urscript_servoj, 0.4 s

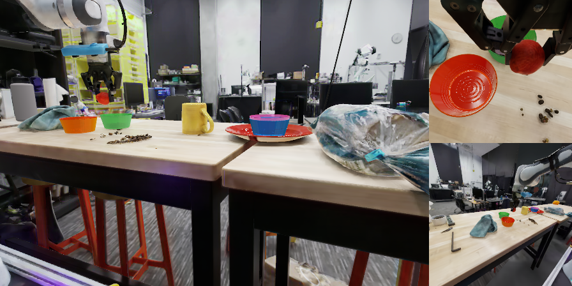R joints -3 -10 17 -124 4 119 -1, 505 139 114, 7 1 -100, 24 -97 1, 45. Camera -183 -552 144, 91 37 -21, 38 -93 -1
servoj([-0.0446, -0.1737, 0.2995, -2.1575, 0.0634, 2.0792, -0.0172])
rq_move(125)

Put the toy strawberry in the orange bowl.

servoj([0.0641, -0.2857, 0.3630, -2.2367, 0.1288, 2.0902, -0.0941])
rq_move(239)
